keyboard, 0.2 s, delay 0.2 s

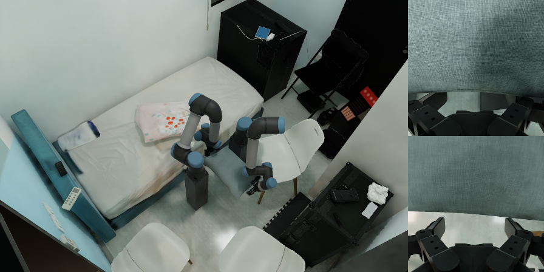R 389 2258 981, -38 90 22, 68 12 72, 85. L 97 2289 1290, 25 74 -62, -73 -28 -63, 85. Camera 2775, 1 83 55, 100 -1 0

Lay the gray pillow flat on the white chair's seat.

R> d48 r12 s22 k2 q2 j1 L> d37 r5 s35 k2 q2 j1
